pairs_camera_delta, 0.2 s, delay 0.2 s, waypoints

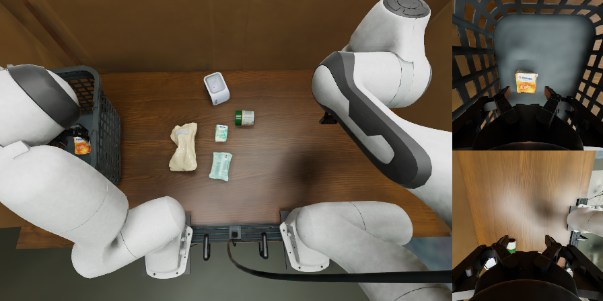R 285 -128 655, 0 31 95, 2 95 -31, 85. L -606 -38 881, 2 44 90, 99 -16 5, 78. Camera 907, 0 -33 -94

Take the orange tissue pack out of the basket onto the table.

L: position x=-2 y=+15 z=+43 rotation rx=+0.7 ry=+0.4 rz=+1.0
